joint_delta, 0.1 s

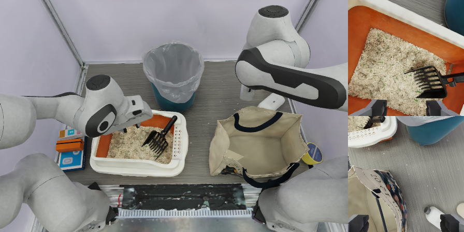R joints -34 -28 -1 -147 -1 118 -6, 356 -225 338, -2 -1 -100, 96 -27 -1, 77. L joints 8 -29 17 -172 2 147 -3, 266 201 201, -1 -13 -99, 31 -94 12, 42. Camera -123 15 956, 50 2 -86, -1 -100 -3

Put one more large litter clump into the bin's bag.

R500500500500500500500501 L471682520544462537499500
